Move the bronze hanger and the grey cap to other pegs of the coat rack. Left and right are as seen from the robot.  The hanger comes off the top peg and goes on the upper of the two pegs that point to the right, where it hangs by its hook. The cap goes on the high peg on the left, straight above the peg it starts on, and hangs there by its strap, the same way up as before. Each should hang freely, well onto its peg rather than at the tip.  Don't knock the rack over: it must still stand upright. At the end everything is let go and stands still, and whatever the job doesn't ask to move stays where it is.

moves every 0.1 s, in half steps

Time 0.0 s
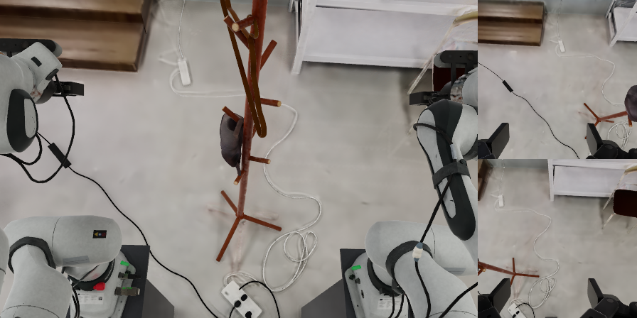C564 R623718398502587548600498500090e604676248 L396716399501586550600499500089e408677247

R476494498502498502500 L519518514503512494500
R449490494504496502500 L539538529507524489500
R443488495504496502500 L543540533507526487500
R425482490506496503495 L557550539509534483500
R416478485507496507495 L564552545510538481500
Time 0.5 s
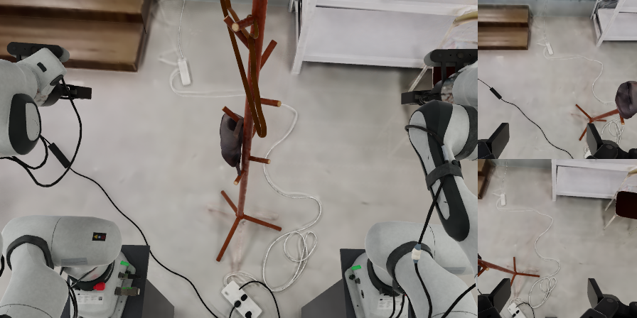C564 R617718399502587549600497502087e604676248 L401722403511585552599494488089e402676249

R426478482507496507500 L556542539511534483500
R422476478509496507500 L558548541511536483500
R418476475509496507500 L562550543511538483500
R428480476507496507500 L551540538509532485500
R422480474507496507500 L557546539511534485500
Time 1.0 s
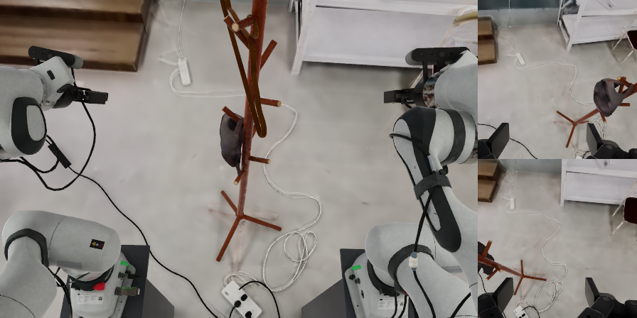C564 R606715399498586551600499506085e606678246 L410731408529580553594486469089e390673254

R418480475507496507500 L560548541511536483500
R430482476507498507500 L551540536511530485500
R426480474507496507494 L555548537511534485500
R422478474509496507494 L560550541511536485500
R432480476507496507494 L549542534509530487500
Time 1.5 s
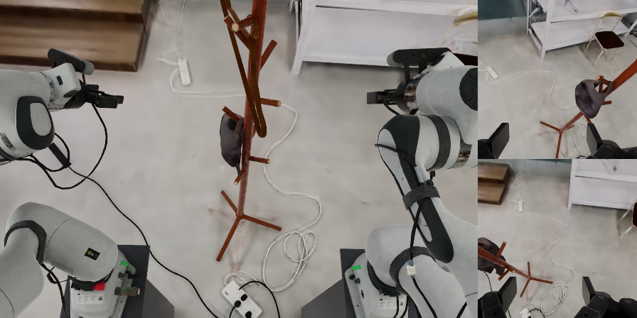C564 R593712397495584553600500509079e609680244 L420740414549573549583479448089e374670267

R426478476507496507500 L555546537511532485500
R420476477509496507500 L558548541511534485500
R432476480507498507500 L545536538511528487500
R426472482509498507495 L550540542511532487500
R422470482509496507495 L552542544513534487500
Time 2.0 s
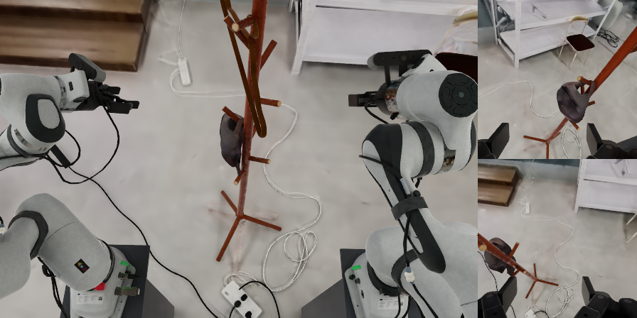C564 R582711395492583554599501512078e611681243 L430749417563565542570475433089e360670282

R433472486509496507500 L541534539511528489500
R426472484509496507500 L548540542511530487500
R420472485509496509500 L554544544511534485500
R431476486509498509500 L545534538511528487500
R425474486509496509500 L554536540511530485500
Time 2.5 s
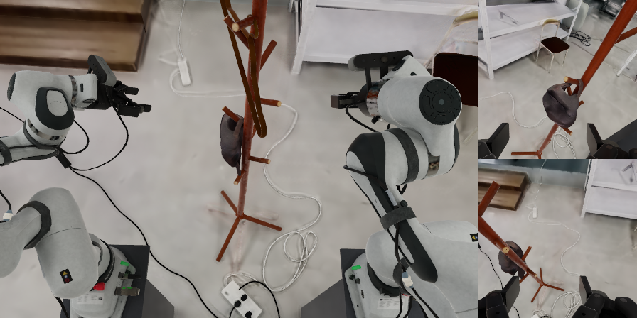C564 R569708393489581557599503516073e612682243 L439760423576558530552474418089e348675305

R419474487507496509500 L561534539514534481500
R431476490507496507500 L553522532512528481500
R425474490507496507494 L561524531512532477500
R417474491505496510494 L569526528514536473500
R427478494503496510494 L556516525512532475500
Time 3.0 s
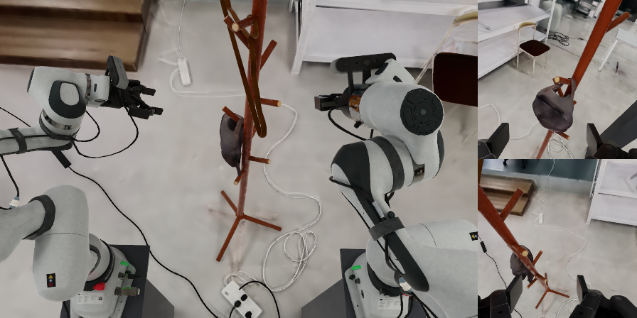C564 R560705391486579560598503518067e613682243 L447768427583553519536476410089e343682322

R419478495503494508500 L562524527512534473500
R411478495503494508500 L569528528514538473500
R421482497503496508500 L556522525512532475500
R415482495503494510495 L563530529512534475500
R409480494503494510495 L567536531514536473500
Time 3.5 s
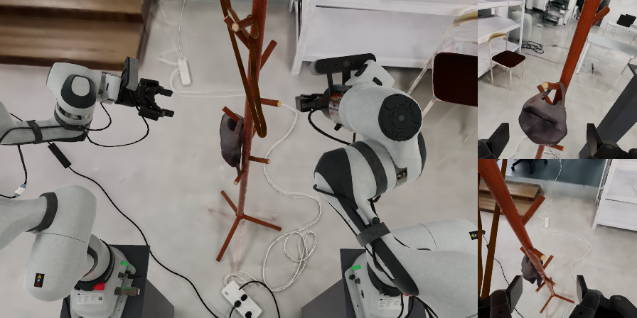C564 R547702390483576563598504522064e612680244 L458777430590543502513478403089e341696340

R423482494501494510500 L556528525512530477500
R417480493501494510500 L563534529512532475500
R411478493501494510500 L567540529514536473500
R423480494501496510500 L554532524512532477500
R415480493501494508500 L560540527512532475500
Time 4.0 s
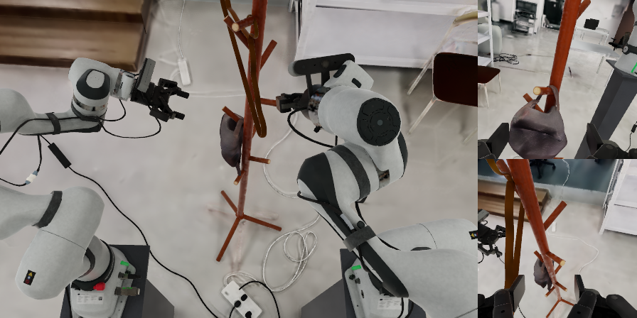C564 R535699388479574564597505525062e611677247 L468784433593533485491483402089e343710355

R409480494503494510500 L566546527512536475500
R423482494501494510500 L554538524510530479500
R421482495501494510493 L558542525510530479500
R425482494501496508493 L556542523510530479500
R425480496501496508494 L552542522510530479500e566574569
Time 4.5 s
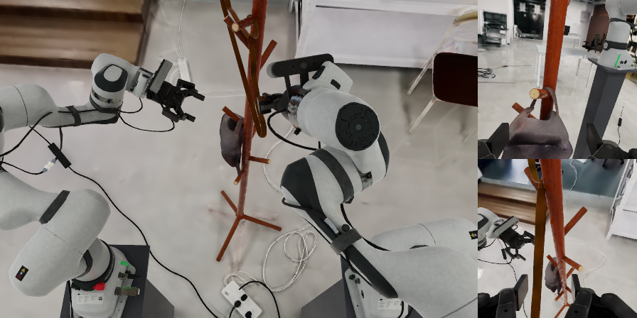C564 R525697387476572565596506528055e609675249 L476791435592526470472488405089e350723367

R442484497501498508500 L538532519509520483500e555552554
R460486501499498508500 L534528519507518485500
R476488506499500506500 L529516516507516485500
R485490507499500506500 L525510514505514484500
R487490507499502506500 L523508514505512486500e545522532
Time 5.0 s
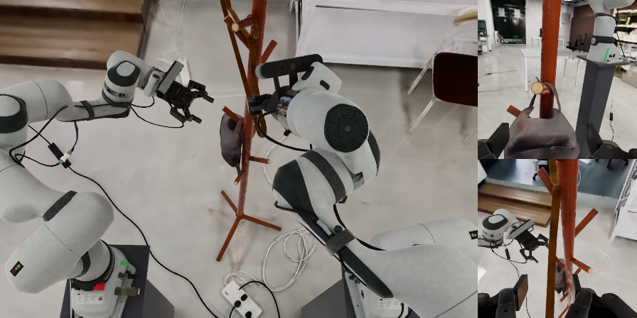C564 R519696386474572565595507530055e608673251 L483798437588523459459494409089e360729376

R489490507499502506500 L523510512503510486500e543518531
R490492505 L523510510503510486500
R492494505 L523508510503510488500
R494498502 L521504510503510488500
L519502510503506488500e538508523
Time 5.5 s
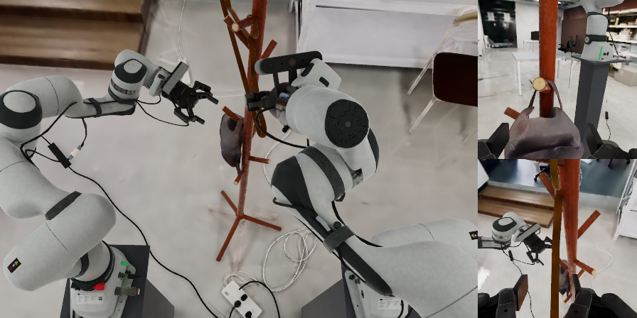C564 R517695387473572564595510529055e607672251 L485801437586521454454497412089e366731380

L515500511501504488500e529506516
L511500507501502490500
L504496506501502494500
L502490504501502494500
L500488504501502494500
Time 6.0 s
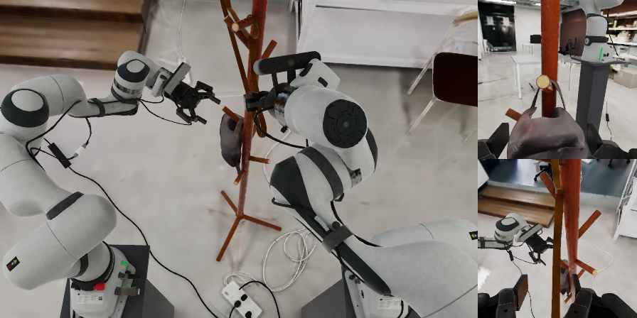C564 R517695387473572564595510529055e607672252 L487802438587519453453498412089e369731381

L502490504501502494500
L502492504
L504496502
hold
hold
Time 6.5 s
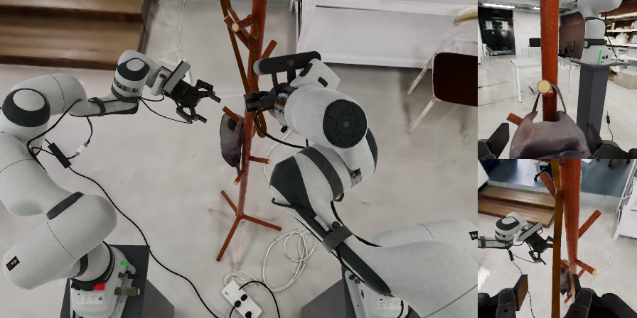C564 R517695387473572564595510529055e607672252 L487800438587517453452500412089e370731382

hold
hold
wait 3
R498520520 L523504490
R494540543502500498500 L546510480
R489562561 L568514470
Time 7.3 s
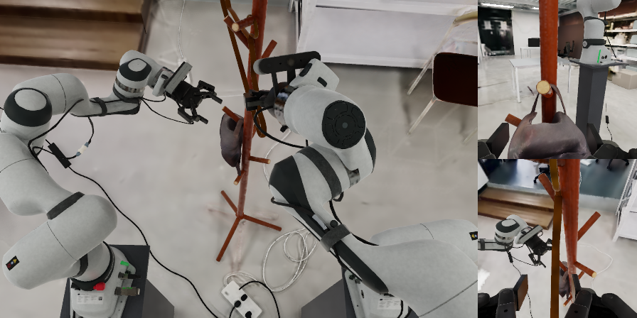C564 R517696388473571565595510529055e606672252 L488801438586517452452500413089e370731382

R489558555 L562514475
R481564556 L568516470e523496510
R474560552 L562516471e519496508
R472558549498494500500 L558518469
R475550540498494500500 L546516472
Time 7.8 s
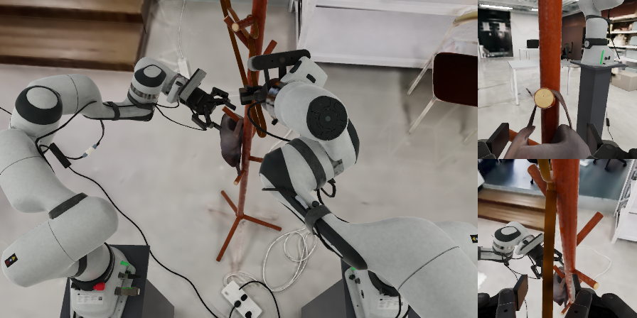C564 R515706398474570566596509528055e601667258 L500803433586516451451500413089e376732385

R482536526496494498500 L540512475
R489522513496494498500 L534510479
R490512503 L533510481
R490504501 L529510482e508490503
R492504501 L527510484e508488503
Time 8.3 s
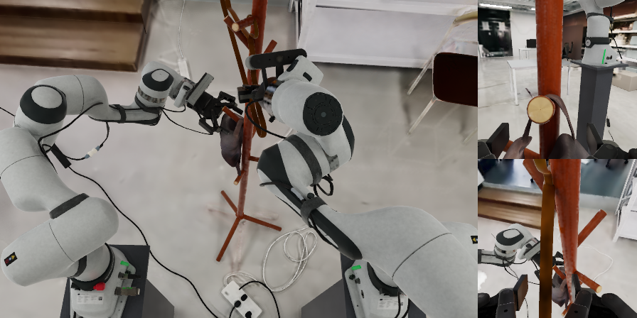C564 R514710401474571566596510528055e599664262 L506804430586516451451500413089e378732386

R492504501 L525510484
R492504501 L523510484
R492504499 L521508484502498506500
R492502499 L517508485502498504500
R492502499 L511506487
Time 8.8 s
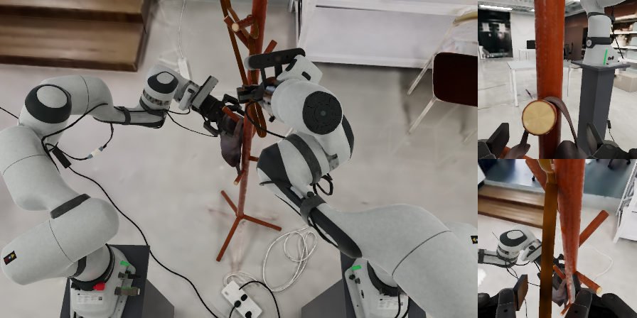C564 R513710401474571565595508530055e599664262 L510805428586515451451500413089e380732387

R494500499 L507506489
R496500498 L503504492502496504500
L503504494502496504500
L501502492
L497498492
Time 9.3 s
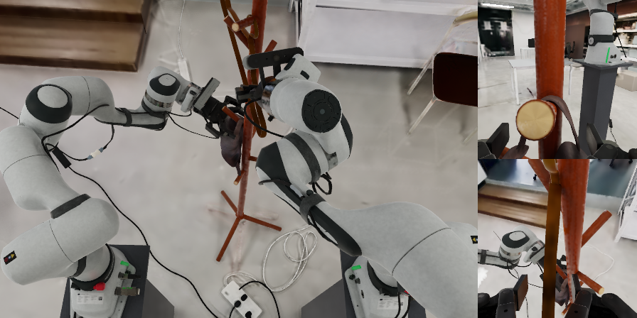C564 R513710401473572564595509530055e599663263 L511807427586516452452500412089e381732387

L494496497
L492494499
L492496501
L496498500
hold
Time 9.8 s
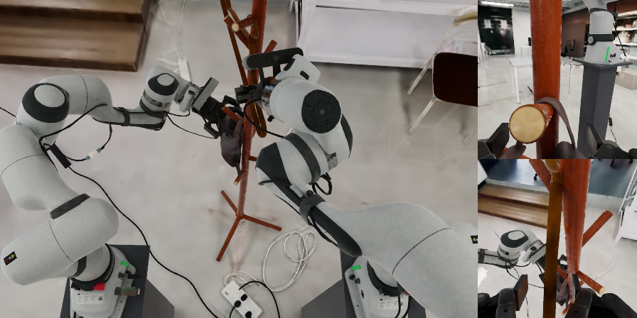C564 R512710401473572564595509530055e599663263 L510806427586517453452500412089e379730386

R504500500
R504500500 L504502500
L504502502
L504502502
L504502502
L504502502
L504502502
L504502502
R504502498502502500460 L504502502500500500460
R504502498502502500460 L504502502500500500460
R502500500502502500460 L504502504500500500460
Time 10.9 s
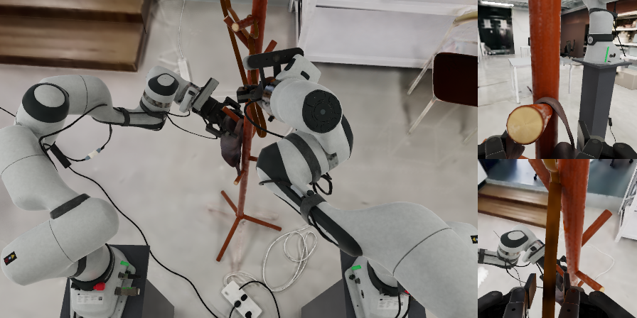C564 R513710401473572564595509530036e599663263 L510806426586517453452500412071e379730386

R502498500502502500464 L502500504500500500460
R502498500502502500481 L502500500500500500460
R502498500502502500488 L502500500500500500460
R502498500502502500489 L502500500500500500460
R502498500502502500489
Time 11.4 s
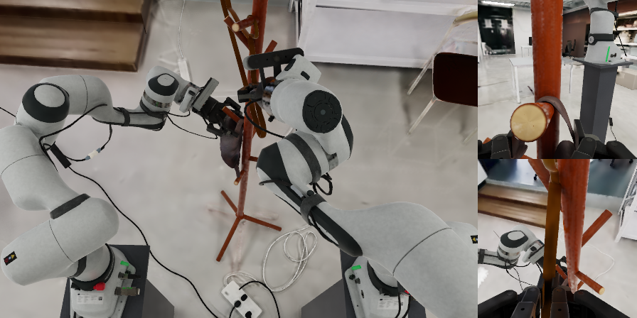C564 R513711401473571564595509530011e599663263 L510806427587518453452500412062e380730386

R502498498500502500489
hold
hold
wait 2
R493492509511498507490 L498492502
R481486518519494512490 L494484504
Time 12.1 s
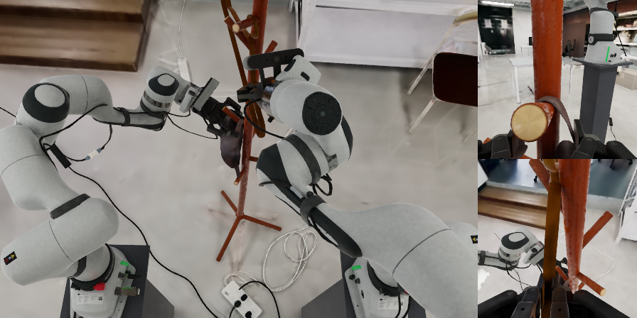C564 R512710401472571565595510530011e599663263 L510806427586518453452500412062e380730386

R472482522526490520490 L489476509
R466486523528488522490 L481468512
R460482497518486519490 L463458519
R452480476507486515490 L448450524
R442472455499484512490 L430442530
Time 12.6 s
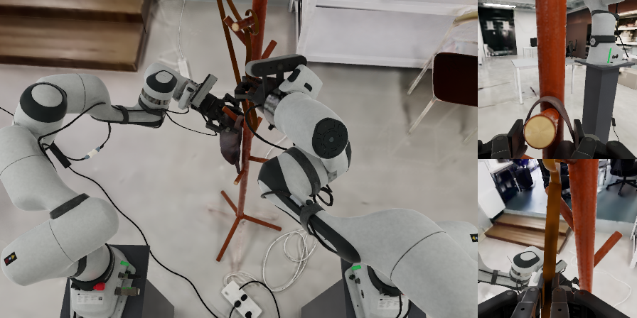C564 R507705402462555574592516536011e601664262 L509803429587517454453502412062e378729386

R437462443495484510490 L416438531
R439454439495486510490 L411436534
R444448436493488511490 L409436536494504502490
R468454426488492505490 L411436534494504502490
R487462415486494497490 L412438533494504504490
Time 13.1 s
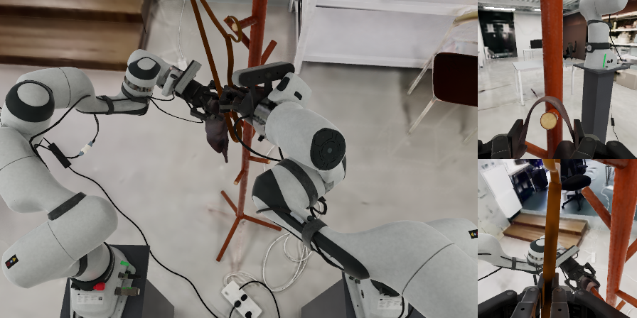C564 R497699390454555570588522542011e606665259 L496794436587517454453503412062e373724383

R517476410483498489490 L432444528494502504490
R538486408483500485490 L448450520494502504490e479480488
R555494411482502481490 L461456515494502504490e485484489
R549494434489502485490 L470466506494504504490
R549496438489504483490 L470470506494504504490
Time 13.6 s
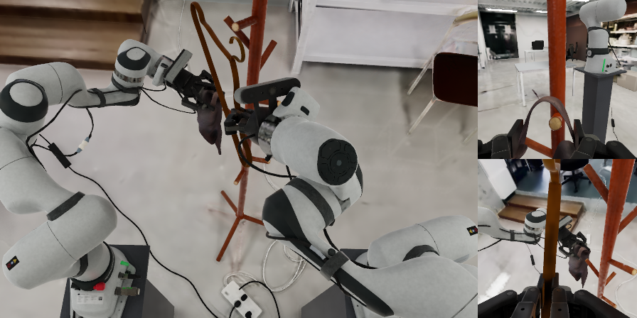C564 R502698375458565564590518540011e613673251 L490788441588516455454502411062e371722382

R553500437488504481490 L466468507496504504490
R560504431486504477490 L465466511497504506490
R547496444489504483490 L464468507497504506490
R549492440489504483490 L464468507497504506490
R553494437488504479490 L464466507497504506490
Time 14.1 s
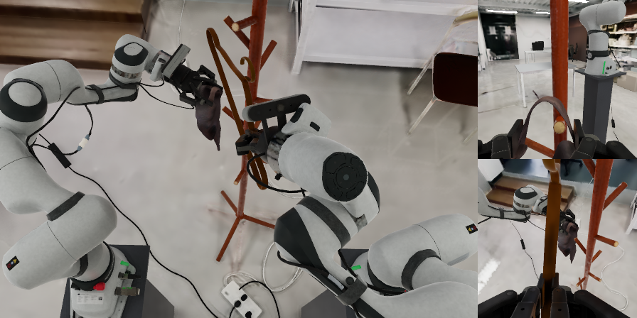C564 R511700362468574559593511536011e619681244 L489784443588516455454503411062e371721382

R558496429486504477490 L462462507495504506490
R547492444488502481490 L464466505495504506490
R551492443488504481490 L466464505495504506490
R557494441488506479490 L466462505497504506490
R561496437486506477490 L466460505497504506490
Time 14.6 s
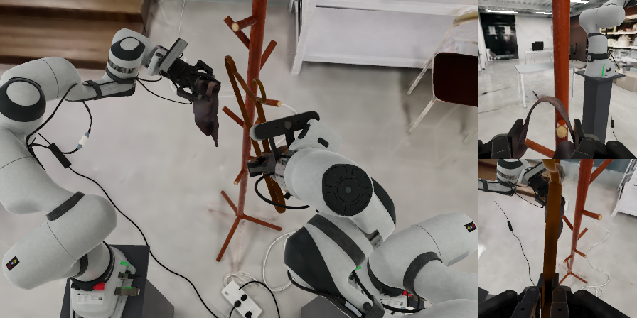C564 R520702349479582553595503532011e623685242 L487780445587516454453503412062e371720382

R571500442484514479490 L466452505495504506490
R580506449482522479490 L466444503495506506490
R582516475485532483490 L468438501495506506490
R580522497487540485490 L470434501497506506490e487478489
R563536529491544489490 L474434498497506506490e487478489
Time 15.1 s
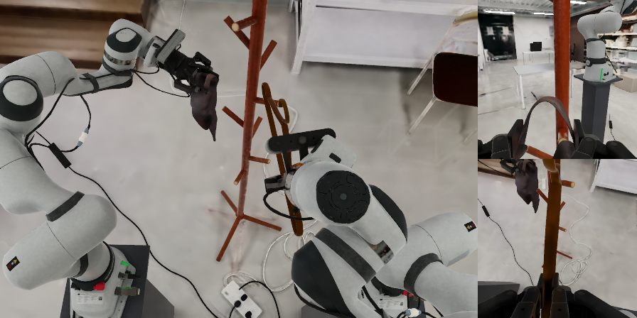C564 R533707341495589545599497516011e624688241 L486771447587516453452503412062e371717381

R549550552493544491490 L474436496497506506490
R533542553497534490490 L471456492497506506490
R517552559499528492490 L471464492497506508490
R503556562501526494490 L473468490497506508490
R490564567504524498490 L473464492497506508490
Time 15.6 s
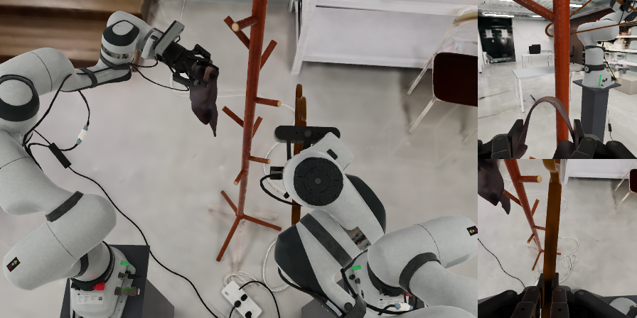C564 R538717349509589544600493493011e616689239 L486764447587515452451503413062e370715380

R484550553500516500490 L475470492497506508490
R478554554498516500490 L473468492497506508490
R475558556498516502490 L473466492497506508490
R469568563498520502490 L473460492497506508490
R472558554496514502490 L475466492497506508490
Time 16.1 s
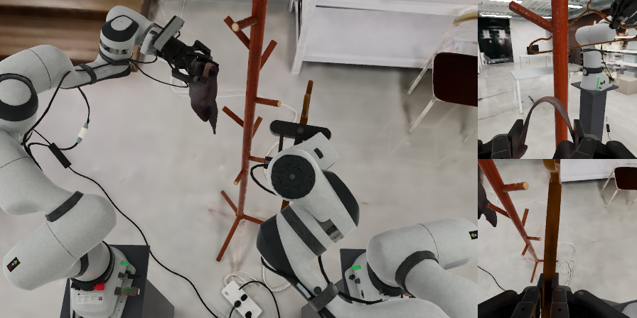C564 R537728358516587547598494479011e606689239 L485759447586515451450503414062e370714380

R473562556494516502490 L475464492497506508490
R471564557494516504490 L475462492497506508490
R467572561496518504490 L475460494495506508490
R470560549494514502490 L475464494495504508490
R470564551496512502490 L475462494497504508490
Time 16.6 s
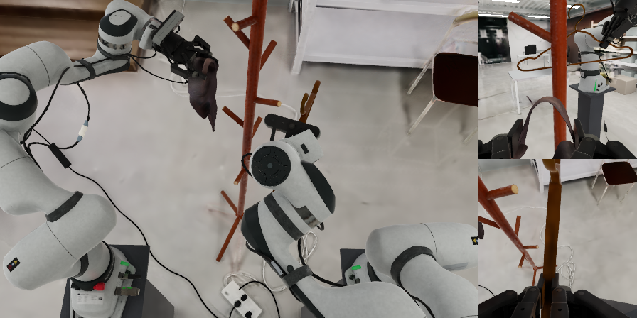C564 R536739368522586546594494467011e595686242 L485754447585515449448503414062e370712380

R466566551496512504490 L477460494497504508490
R462570553496514504490 L477456492497506508490
R463578557498514504490 L477450492495506508490e493484493
R461582557498512504490 L475448494495506506490e493484493
R460572552498508504490 L475454494495504506490
